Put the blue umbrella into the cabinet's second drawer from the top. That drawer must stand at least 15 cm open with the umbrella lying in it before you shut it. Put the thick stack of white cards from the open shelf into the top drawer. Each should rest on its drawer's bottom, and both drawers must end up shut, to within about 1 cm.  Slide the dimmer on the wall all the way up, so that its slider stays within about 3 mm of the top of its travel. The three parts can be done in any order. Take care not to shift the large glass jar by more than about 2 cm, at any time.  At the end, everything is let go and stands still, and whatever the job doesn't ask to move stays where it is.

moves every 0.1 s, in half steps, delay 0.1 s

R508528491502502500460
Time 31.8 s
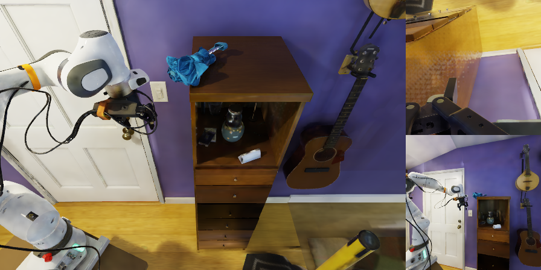C546 R444649401514599500402514516087e357585309

R517556485506504503460
R525580476508508503460
R522564480508506503461
R524568478508506501471
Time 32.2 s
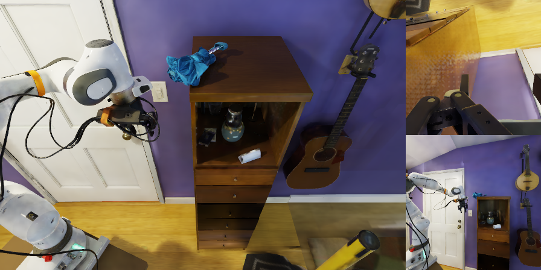C546 R446656399512599501402512518060e357585308

R526570478510506502481
R529582475510506502491
R524562480508504501500
R524566478508504501500
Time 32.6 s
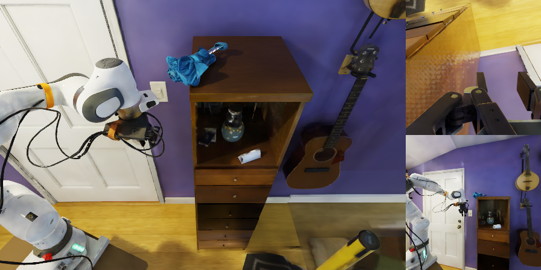C546 R449666396511599504403510522036e358585308

R528570481508506501500
R531582475510506502500
R526564480508504503500
R526568478508504503500
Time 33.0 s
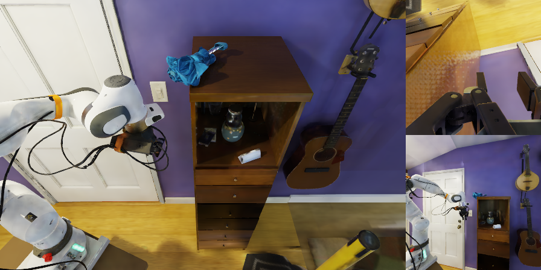C546 R452676393510599507404507525036e359585308

R530570481510504502500
R535580478512506502500
R526564482508504503500
R532564479508504503500
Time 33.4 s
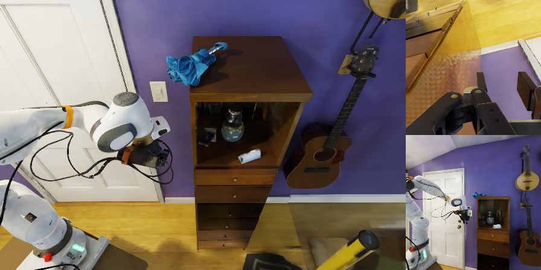C546 R455687390508599510404505528036e362584310

R538566479510504502500
R545574476512504500500
R552580471512504500500
R556580470514504501500
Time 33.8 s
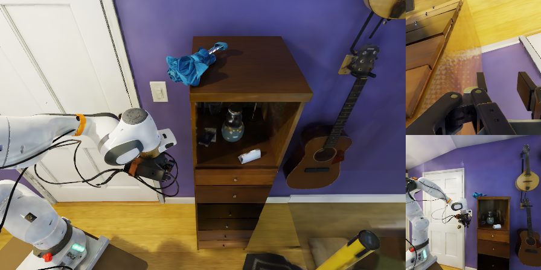C546 R460696386507599514405503531036e366584314

R558574474512504500500
R566570473513502498500
R572568472513502496500
R576564473511500494500
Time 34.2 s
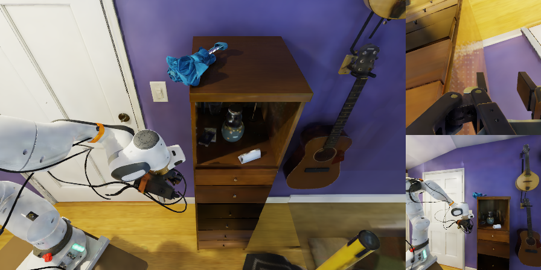C546 R467707381506597522406499533036e373583321

R585558469510500492500
R593554468508500491500
R602552466508498489500
R586538473502498490500
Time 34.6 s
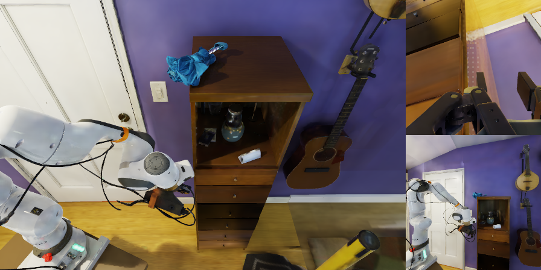C546 R475716377508595531406496535036e381584332

R586538475499496492500
R587540479503494492500
R596542477509494494500
R579536478509496496500
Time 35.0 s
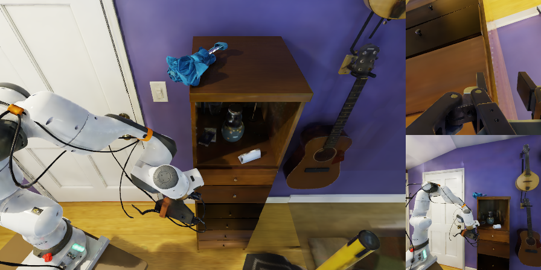C546 R486721374512593535406499534036e387587349

R585538481511496496500
R589538490515494495500
R597540493518494493500
R607540495520494493500
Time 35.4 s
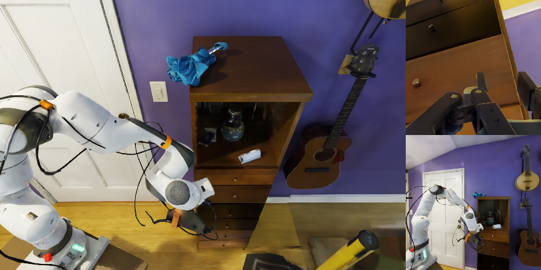C546 R494725371513591540406499533036e395592357

R610542498522494492500
R607538503522494492500
R608536508522492492500
R612532512524492492500
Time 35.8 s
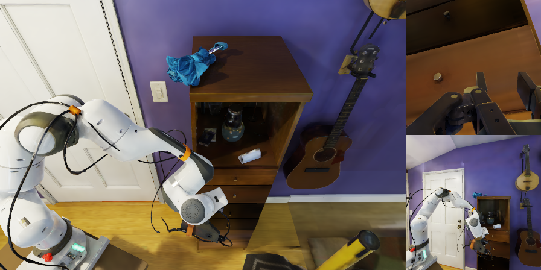C546 R508730369516585550405499531036e408602361

R609528516524492490500
R587522514520492491500
R577518512518494493500
R569514515516494493500
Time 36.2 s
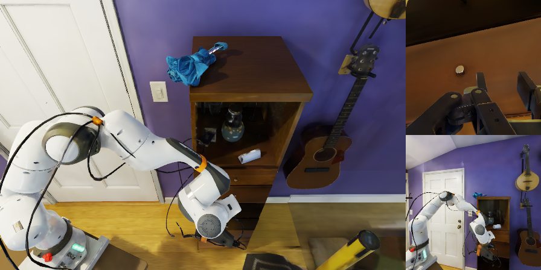C546 R519734370516580557404499529036e417610361

R567510514516494493500
R559508513515494495500
R553506510513496494500
R545506508511496494500
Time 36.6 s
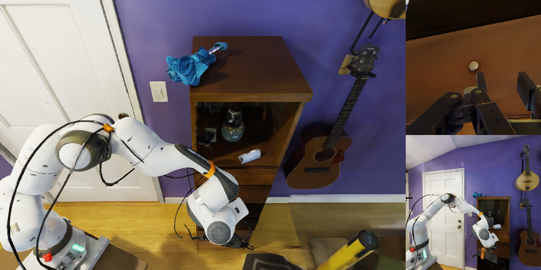C546 R527736372516576563404499527036e423616360

R541504508511496494500
R539502509511496496500
R537500509511498496500
R537500507511498496500
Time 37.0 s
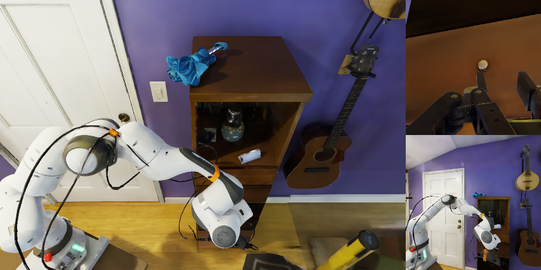C546 R531737372517574565403499526036e426619359

R529500507509498496500
R523498506509498496500
R519496506507498495500
R517496505507498497500
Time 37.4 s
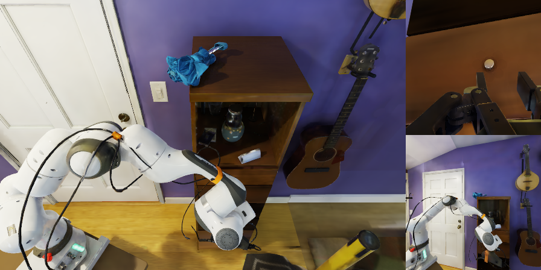C546 R533738372517573566403499525036e428621358

R515494505507498497500
R515494505507498497500
R512496502505500497500
R508498501
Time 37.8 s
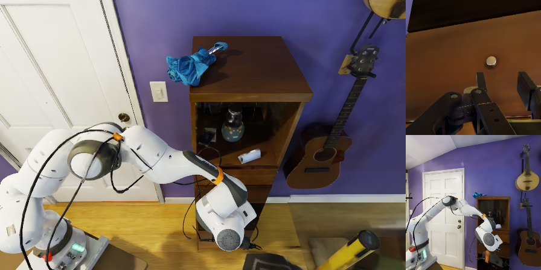C546 R534737373517572567403499525036e428622357

R504500501
hold
hold
hold
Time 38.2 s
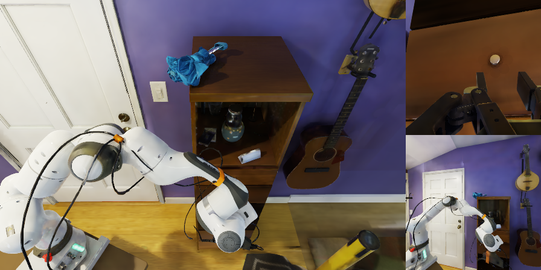C546 R535737373518571568403500525036e429623357

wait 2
R503522519
R505544540
R505544538
R511556541
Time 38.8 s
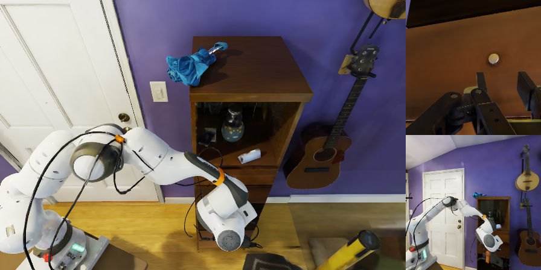C546 R535739376517570569403499525036e430624357

R516556537
R518550534
R519544532
R517538528494502497500
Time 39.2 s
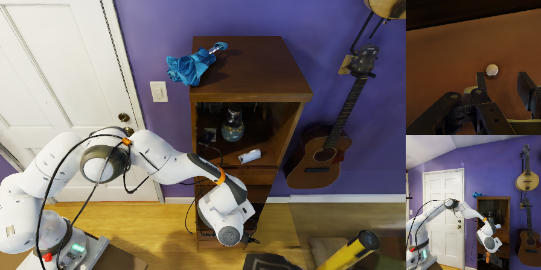C546 R535745382516569570403498524036e431628359

R516530523494502497500
R515524519494502499500
R513520517494502499500
R514516515494504499500
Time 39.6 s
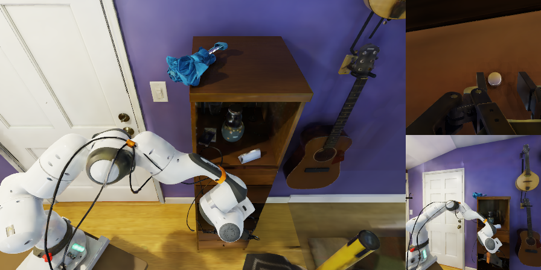C546 R536750387516569570403499523036e433632360

R514516515494504499500
R514514515494504499500
R512514514494504499500
R510512510494504499500
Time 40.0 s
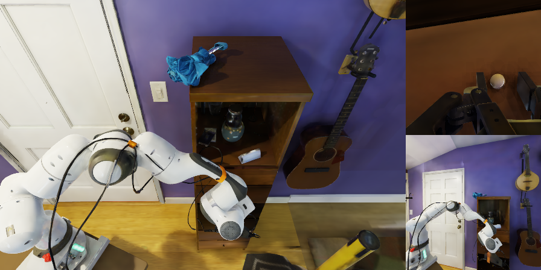C546 R537751389516569571403499523036e433634361

R509510506494504501500
R508508501494504501500
R508506501494504501500
R506506501494506501500
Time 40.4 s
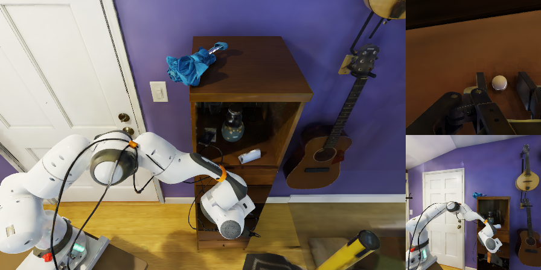C546 R538752390516569570403500523036e433635361

R506506501494506501500
R504504501496504501500
R502504502
hold
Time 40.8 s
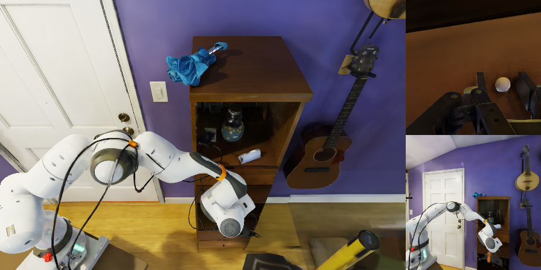C546 R538753390517570569403500525036e433635362

hold
R500500502500500500464
R499500504500500500464
R500500502500500500467
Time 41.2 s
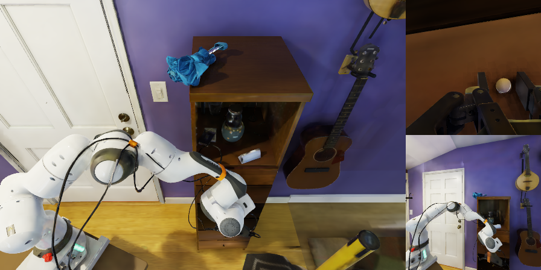C546 R538753390518571568403500525028e433635362

R500498502500500500477
R502496498498500500484
R502496498498500500484
R502496498498500500484
R502496498
R502496498
R502496498
R502496498
R504498480
R503498462
R504498434
R503498403
R503496385
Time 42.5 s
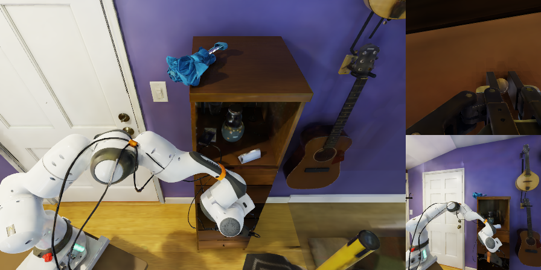C546 R538753389517571569403499525016e433635361

R504496365
R504498356
R503498358
R503498360
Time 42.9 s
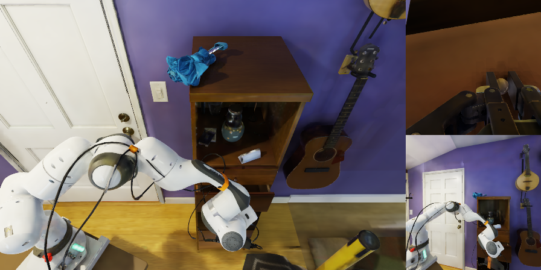C546 R538753378516571568403498525016e435635358

R505498363
R504498369
R504498369
R503498370
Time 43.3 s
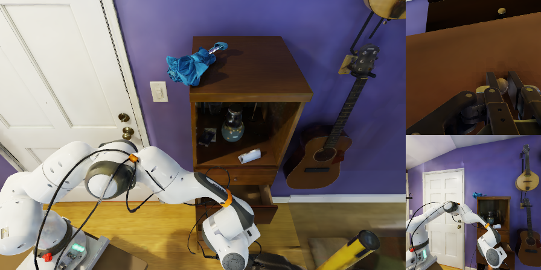C546 R538753361517571568403499525016e437635350

R505498373
R503498372
R505498373
R504498379
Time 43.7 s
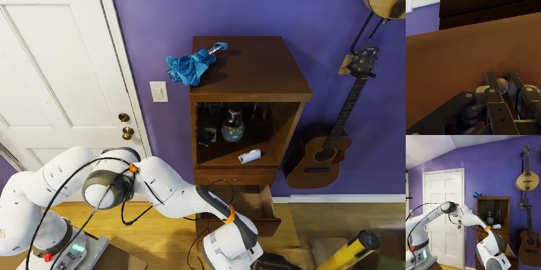C546 R538753346517572568403499526016e439636343

R503498403
R503498415
R503498425
R504498432
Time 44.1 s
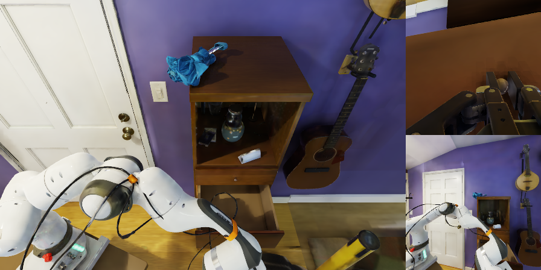C546 R538753335517572568403499526016e440638338

R504498436
R503498440
R504498444
R503498448
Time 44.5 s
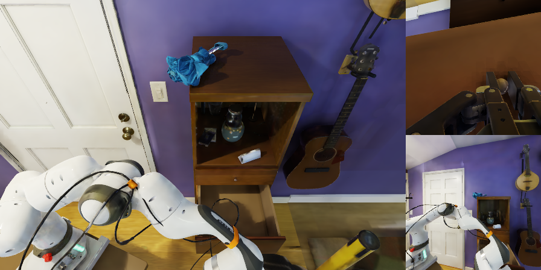C546 R538753329517572568403499526016e440639335

R503498450
R503498452
R504498454
R504498458
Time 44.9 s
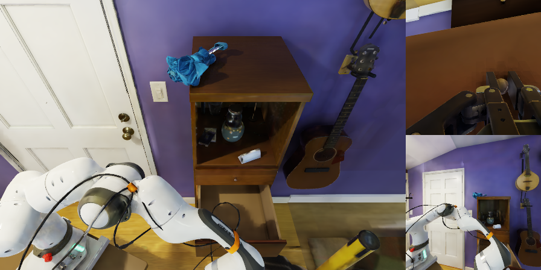C546 R538753326517572568403499526016e441639333

R503498464
R504498468
R503498470
R503498472
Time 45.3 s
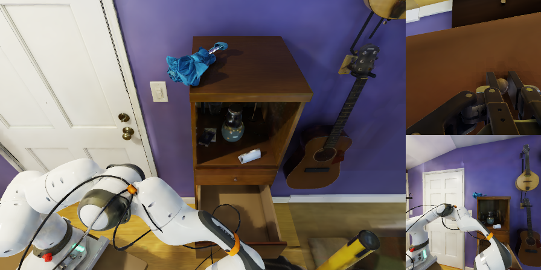C546 R538753325517572568403499526016e441640332

R503498472
R503498472
R503498472
R503498472
R503498472
R503498472
R503498472
R503498472
R503498472501498496520
R503498472501498496520
R503498472501498496520
R498500477502498498511
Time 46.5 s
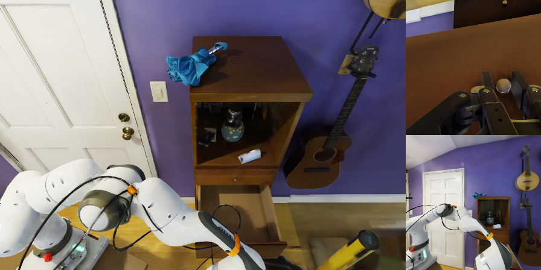C546 R539753323518572567404500526029e441640332

R492502490
R489502504504496501500
R490500512
R494496513
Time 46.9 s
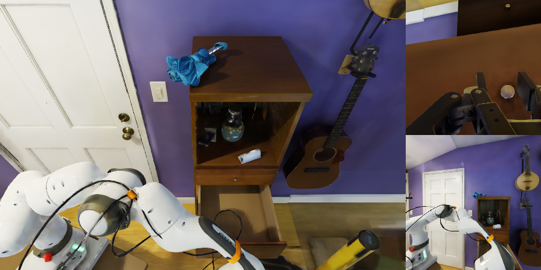C546 R539753320518571568403500526036e441641329

R496496509
R497496506
R497498504
R497498504
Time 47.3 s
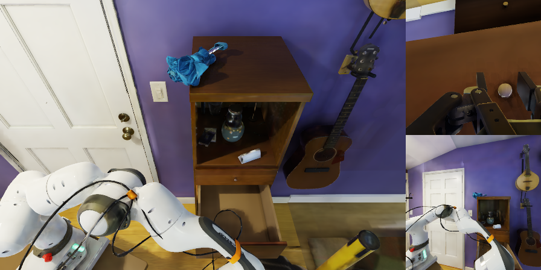C546 R539753321518571568403500525036e441641329

R489460492500500500540
R481424480498500500540
R465380490498502502540
R451348503496506501540
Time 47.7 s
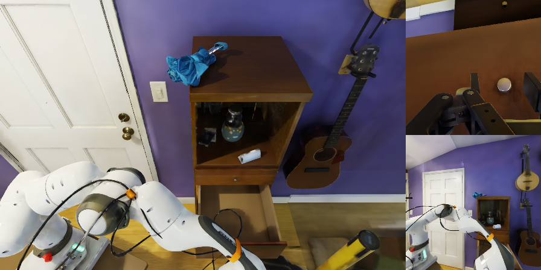C546 R539749320517571568403501524052e440639330

R437332523495508503530
R442374528497510504521
R434378537499510506512
R431382532497512506500
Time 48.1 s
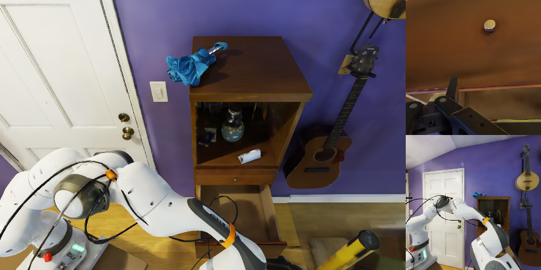C546 R535728322517573566403502523086e433623333

R428370529495512505500
R430352530493514503500
R429342534495514503500
R429340534498514502500
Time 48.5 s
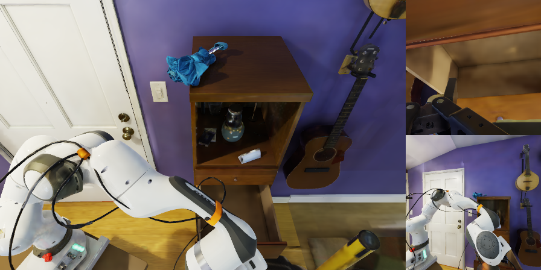C546 R528710326517575564403500525087e423609337

R429342534498512502500
R431344532500512502500
R433346533500512502500
R437346533500512502500
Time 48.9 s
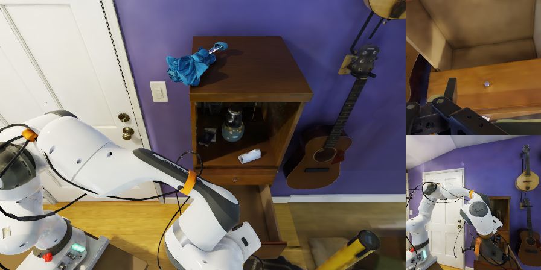C546 R521686330517577562404500526087e406595336

R439348534502512500500
R441348534502510500500
R441350532502510500500
R444352530502510500500
